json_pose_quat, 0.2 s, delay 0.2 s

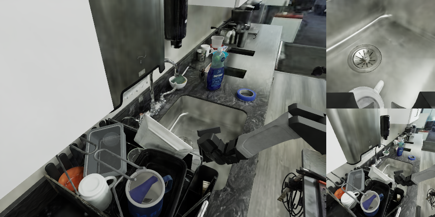R 533 -70 76, 53 -61 -59, -74 -67 3, 29. Camera 420 497 784, 40 -68 -61, -87 -49 -2
{"arm": {"position": [0.533, -0.070, 0.076], "rotation": [0.196, 0.819, -0.353, 0.408], "gripper": 0.029}}

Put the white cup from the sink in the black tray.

{"arm": {"position": [0.535, -0.072, 0.073], "rotation": [0.186, 0.818, -0.356, 0.411]}}
